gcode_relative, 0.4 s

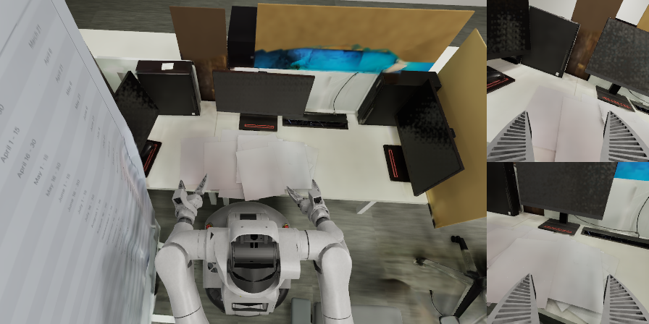R 344 -243 154, 86 18 -47, 24 -97 8, 114. L 362 252 179, 94 -2 -35, 10 -94 32, 119. Camera -174 34 1308, 49 -1 -87, 0 -100 1

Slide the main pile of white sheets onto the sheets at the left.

T1 G91 G1 X0.3 Y24.4 Z-6.9 A-5.5 B6.1 C17.8 S101.8
T2 G91 G1 X0.0 Y0.0 Z0.0 A0.0 B0.0 C0.0 S119.8
